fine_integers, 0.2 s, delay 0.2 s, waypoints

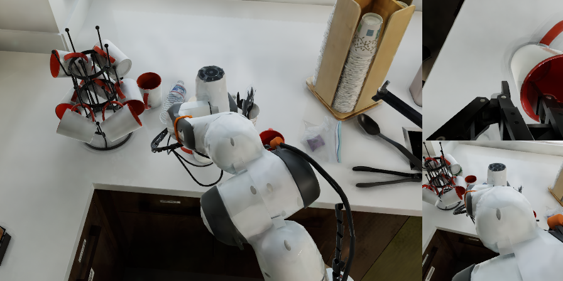R 541 -330 107, 3 -4 -100, 88 -46 5, 27. Camera 19 321 1245, 37 -47 -80, -78 -62 0
54125,-33033,10692,26453,15989,134,2743

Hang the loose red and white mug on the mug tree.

54523,-33239,9272,26351,16027,443,2839
